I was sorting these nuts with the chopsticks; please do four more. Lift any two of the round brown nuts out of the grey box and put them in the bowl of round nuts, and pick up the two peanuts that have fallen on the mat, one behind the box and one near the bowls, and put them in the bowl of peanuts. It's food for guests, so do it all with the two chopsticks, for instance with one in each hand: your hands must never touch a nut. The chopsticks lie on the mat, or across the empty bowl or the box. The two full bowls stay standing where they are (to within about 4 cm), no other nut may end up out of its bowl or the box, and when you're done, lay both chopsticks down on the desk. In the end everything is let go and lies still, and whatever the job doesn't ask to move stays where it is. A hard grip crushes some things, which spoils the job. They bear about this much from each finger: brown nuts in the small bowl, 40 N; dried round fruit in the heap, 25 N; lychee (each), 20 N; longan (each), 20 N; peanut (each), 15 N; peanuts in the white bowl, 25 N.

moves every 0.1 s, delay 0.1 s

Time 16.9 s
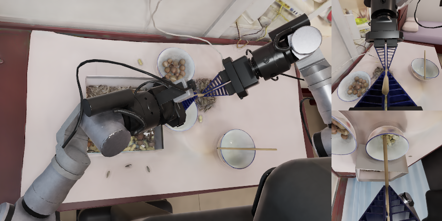C568 R581669308439574472542499409008e649615270 L571654303588525540541499409006e475653223

hold
R500500500500500500513
R500500500500500500513
R500500500500500500508
hold
hold
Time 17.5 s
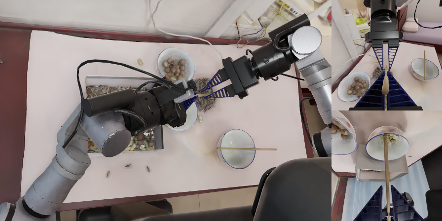C568 R581669308439574472542499409019e649615270 L571654303588525540541499409006e476653223

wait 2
R503496501500500500508
R506492502500500500508
R512487507501501501507
R516484510502501502500
R521492511505504505500
R523500510508506508500
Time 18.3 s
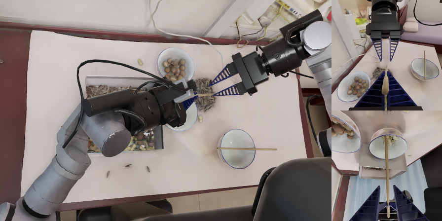C568 R587664311437574475540503409029e651613269 L571654303588525540541499409006e476653223

R528511501506507507500
R529515494505507506500
R525515492503507504500
R524513487501506502500
R525512482500506501500
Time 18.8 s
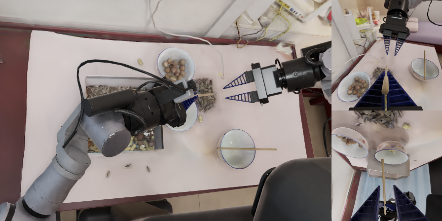C568 R600669310428568490528516405029e661615256 L571654303588525540541499409006e476653223

R527514480499506500500
R516509487500503500500
R515508486499504500500
R519509480498505500500
R524513475497505498500
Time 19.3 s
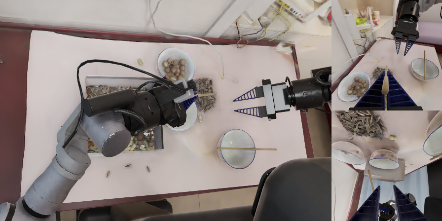C568 R611675302427568496520515403029e668614244 L571654303588525540541499409006e476653223

R514508484498503499500
R514507483498503499500
R518509478497505499500
R522512473496506498500
R513508483498503498500
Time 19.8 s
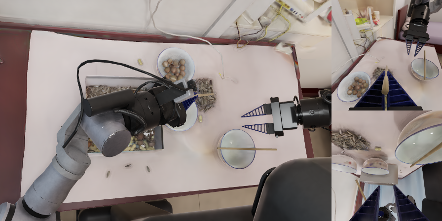C568 R621680291428570498512510401029e673611234 L571654303588525540541499409006e476653223

R512507482497503498500
R517509477496504498500
R520512473495505497500
R512507483497503498500
R508509487498502499500
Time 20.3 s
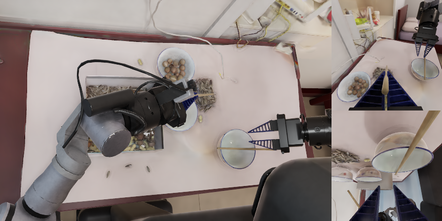C568 R629685280431573499506503400029e675607225 L571654303588525540541499409006e476653223

R507512489499502499500
R508513489498503499500
R507510491
R505508493499501499500
R503506495
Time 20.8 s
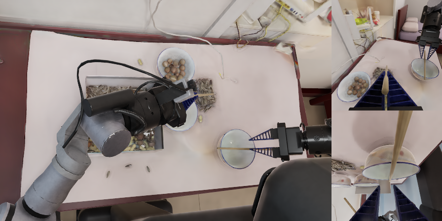C568 R633690275432574499503501400029e675607222 L571654303588525540541499409006e476653223

R502506497
R501507498
R500506499
R501506499499501500500
R501506498
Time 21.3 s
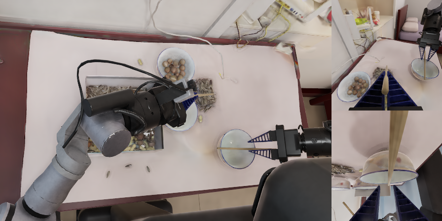C568 R633693274433574499502501400029e675609221 L571654303588525540541499409006e476653223

R500506498
R500503499
hold
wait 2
R500504499500500500496
R500508498
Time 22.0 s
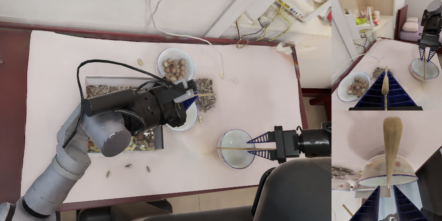C568 R634695274433574499501500400028e675610222 L571654303588525540541499409006e476653223

R499511498500499500494
R499510499
R499508498
R500507498
R500506499
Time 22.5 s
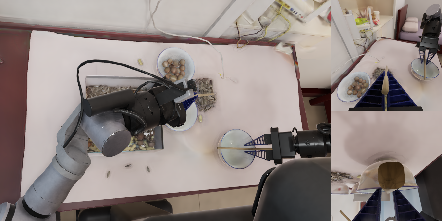C568 R633699273433574499502500400023e673613222 L571654303588525540541499409006e476653223

R499505499
R499505498
R499506499
R500504499
R500502500500499500478
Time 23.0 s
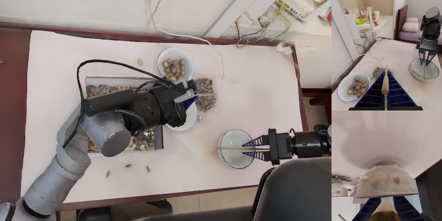C568 R633702272433574499502500400023e673615222 L571654303588525540541499409006e476653223

R500501500500499499478
R499500500500500500491
R500500499500500500494
R500500499500500500494
R500500500500500500494
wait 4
R500495500 L497499501499499501494
R500490500 L495498503499497501494
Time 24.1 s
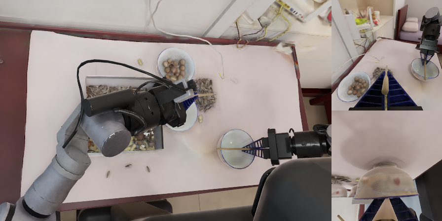C568 R633702272433574498503500400007e673614223 L571654303588526540542499409006e476654223

R497483503502499500494 L490496505498495501494
R494478506504497500494 L486496505496493501494
R488480512509493500494 L484495507496492501494
R484484516512490500494 L484495507496492500494
R481487518513489500494 L483495507496492501494
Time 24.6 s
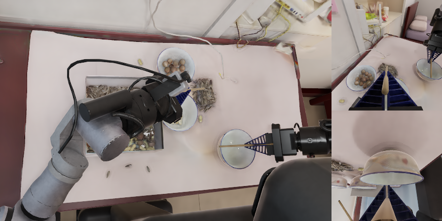C568 R630693276433575500510509401007e675610222 L564652307582530548552495415006e476654222

R480487521515488501494 L483495507496492501494
R479487521515488501494 L484494508496492501494
R480488521515489500494 L483495508496491501494
R480488521515488500494 L483494508497491501494
R479488520515488500494 L483494507496492501494e495498505
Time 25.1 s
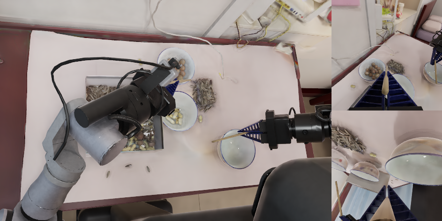C568 R620687286433574506531535411007e674611225 L555650311573536558565489425006e476654222

R479488520515488500494 L483494507496492501494e494497507
R479489521515488500494 L483494508496492502494
R479489521515488500494 L484495507496492501494
R478489520514489499494 L484494508497491501494
R478489520515489499494 L483495508496491501494
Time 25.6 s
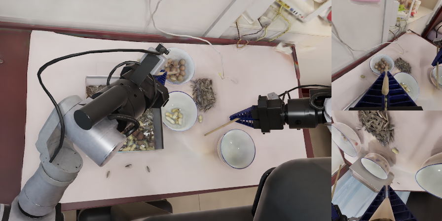C568 R610682297432572511549556433007e672615231 L546648316562543566576485437006e476653225

R478489520515488499494e491512514 L483493508496492501494e496495513
R479490520514488499494e490513515 L484495508496492501494e495495513
R479488522515488499494 L486497508496492502494
R479489521515489499494 L490500508496492502494
R479490520515489499494 L494500509497492501494
